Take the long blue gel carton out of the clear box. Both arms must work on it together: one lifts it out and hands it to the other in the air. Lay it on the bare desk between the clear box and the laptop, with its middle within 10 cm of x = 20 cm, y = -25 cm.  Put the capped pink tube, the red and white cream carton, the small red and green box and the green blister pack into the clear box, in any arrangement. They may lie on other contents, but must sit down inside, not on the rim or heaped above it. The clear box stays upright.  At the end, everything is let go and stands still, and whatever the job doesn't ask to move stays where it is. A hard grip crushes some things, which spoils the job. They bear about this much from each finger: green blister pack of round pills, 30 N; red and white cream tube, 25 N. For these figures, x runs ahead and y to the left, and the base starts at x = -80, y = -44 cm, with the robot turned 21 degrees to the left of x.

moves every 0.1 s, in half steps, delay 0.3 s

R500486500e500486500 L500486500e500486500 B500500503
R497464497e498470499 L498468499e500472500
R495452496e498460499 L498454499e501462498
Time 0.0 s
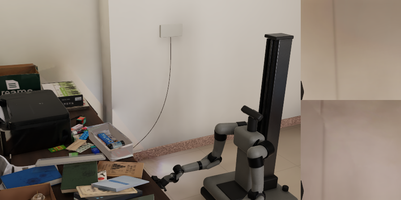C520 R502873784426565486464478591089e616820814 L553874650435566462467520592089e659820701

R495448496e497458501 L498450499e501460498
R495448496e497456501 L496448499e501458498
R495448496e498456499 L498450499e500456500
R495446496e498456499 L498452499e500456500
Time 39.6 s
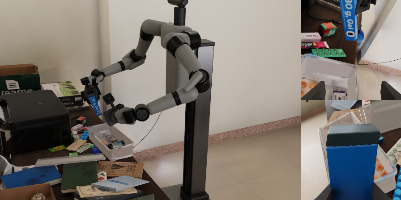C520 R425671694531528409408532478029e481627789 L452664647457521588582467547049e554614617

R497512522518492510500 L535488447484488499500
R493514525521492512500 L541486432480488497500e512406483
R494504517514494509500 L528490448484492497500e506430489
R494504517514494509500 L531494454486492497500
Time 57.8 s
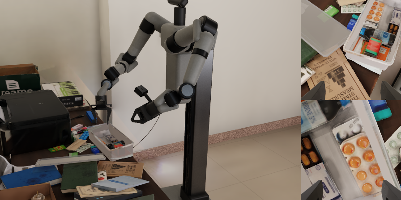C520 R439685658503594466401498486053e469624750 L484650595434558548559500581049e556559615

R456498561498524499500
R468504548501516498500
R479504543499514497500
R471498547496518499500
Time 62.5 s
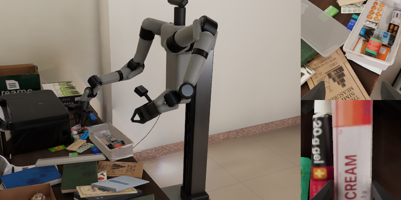C520 R402707702481591464413501550032e479637763 L484650595434558548559500581049e556559615

R501498498500500500492
R500500500500500500495
R500498500500500500495
R501498498500500500506
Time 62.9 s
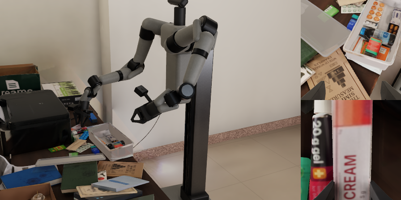C520 R402707702481591465413501550029e479637763 L484650595434558548559500581049e556559615

hold
R502484501
R504468501
R516444508
R528430518
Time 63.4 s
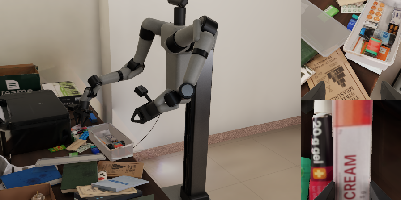C520 R402707702481591465413501550029e479637763 L484650595434558548559500581049e556559615

R531424519
R535428521
R530448512
R519462507
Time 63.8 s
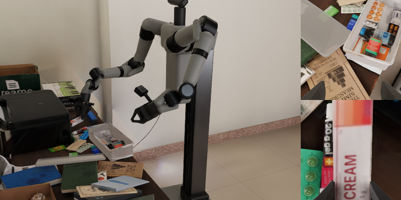C520 R404694703478591464414499550029e479636768 L484650595434558548559500581049e556559615

R511482504
R508494503
R506500500
R506498500
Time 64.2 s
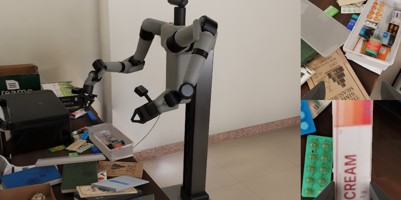C520 R408685705479591465414499550029e479634774 L484650595434558548559500581049e556559615

R505498498
R504500499
hold
hold
hold
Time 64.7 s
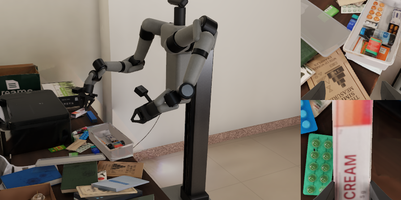C520 R408684706479591465414500550029e479634774 L484650595434558548559500581049e556559615

hold
R509498493500492500500
R515498486500486500500
R524496472499474502500
R528492461499464504500
R532490456499460502500
R529492459499460502500
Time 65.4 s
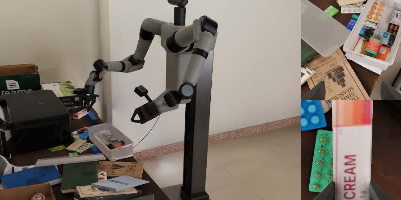C520 R412685704484592464410501544029e479632775 L484650595434558548559500581049e556559615

R526492460499462504500
R529496464501462503500
R530496462501460503500
R528494461501460504500
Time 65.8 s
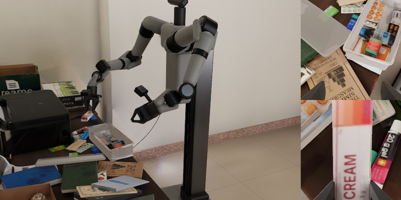C520 R420684694495591459401502517029e475627777 L484650595434558548559500581049e556559615

R526494462499462504500
R529496459499462502500
R530494457499460502500
R534490450499458504500
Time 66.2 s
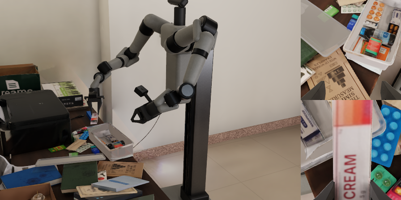C520 R428684686506591460401502489029e471622776 L484650595434558548559500581049e556559615

R532494452499462504500
R533500452499464502500
R532520452499474502500
R528538450497484503500
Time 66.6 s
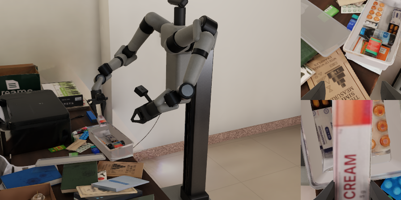C520 R435685678517591463408502462029e468618772 L484650595434558548559500581049e556559615

R518530466497492501500
R511536481
R502546488
R500560494
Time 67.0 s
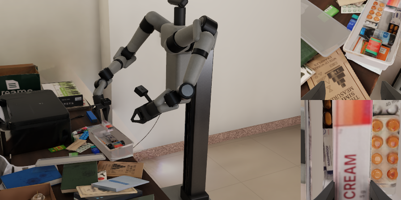C520 R441689670522591466415502448029e467619765 L484650595434558548559500581049e556559615

R503556492
R501540492
R497526490
R494510492497500503514
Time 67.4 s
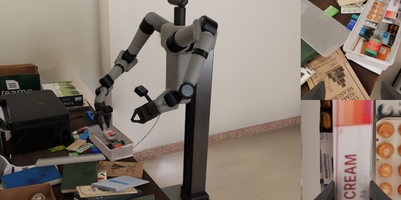C520 R442697669523592467415502447029e469623762 L484650595434558548559500581049e556559615

R494502492497500503511
R496500492497500503507
R496500492
R496500494
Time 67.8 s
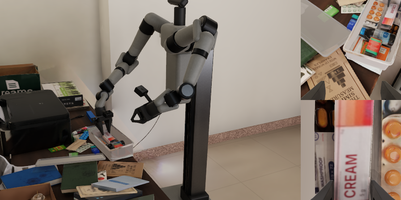C520 R443704669523591467415503447036e470625760 L484650595434558548559500581049e556559615

R496500494
R497478497
R500458500
R499426502500502500520
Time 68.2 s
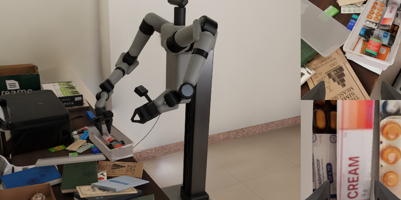C520 R443704668523591467415502447040e471625760 L484650595434558548559500581049e556559615

R495406509500506500520
R489430526500518500512
R486464540500528500500
R486496554501536498500
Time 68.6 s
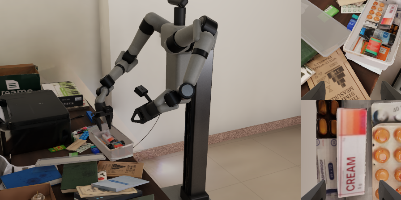C520 R442694667521591464414500448053e470623763 L484650595434558548559500581049e556559615

R487508557501540498500
R488506553499540497500
R489504549497540497500
R489506551499540497500
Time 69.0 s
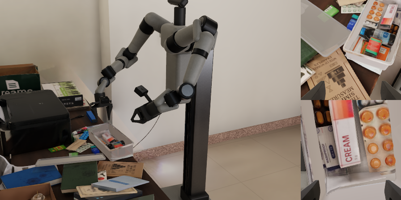C520 R439687673514591461407499463059e469621770 L484650595434558548559500581049e556559615

R491508552499540497500
R491504550499540497500
R491506552499540497500
R493506551497540497500
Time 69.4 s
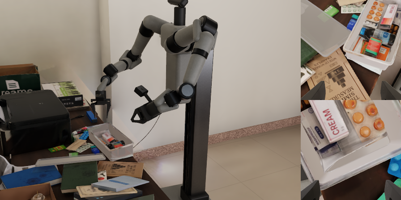C520 R435687684501590457400499494059e476627778 L484650595434558548559500581049e556559615

R496506549497540497500
R496508547499538497500
R497506539499534497500
R501502522497522497500
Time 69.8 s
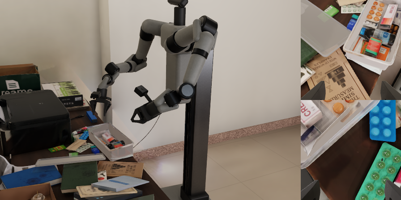C520 R430687695488589457403499524059e484634781 L484650595434558548559500581049e556559615

R503500516496518499500
R500498519496518499500
R500500519499518497500
R502500513499514497500
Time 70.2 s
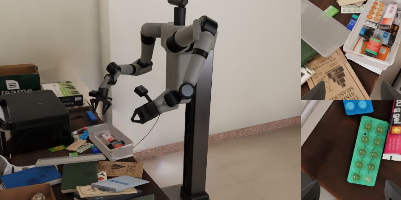C520 R429689703479589460410499543059e492640782 L484650595434558548559500581049e556559615

R499496508498512499500
R500496506498506499500e503498503
R502498507498506499500e502498505
R498498512500510500500
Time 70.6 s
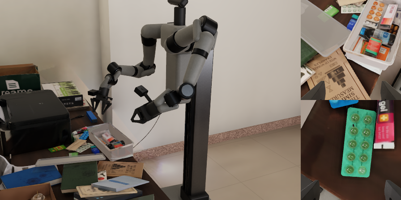C520 R428689707475589461415500553059e496643781 L484650595434558548559500581049e556559615

R492496516500512500500
R503498503499506497500
R503496499
R503496497
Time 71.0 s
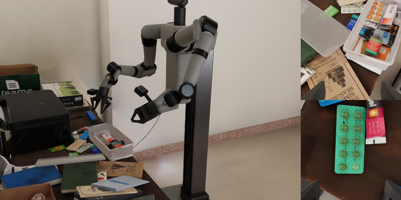C520 R427689709473589463419500559059e497644780 L484650595434558548559500581049e556559615

R504496499
R504496499
R503498499
hold
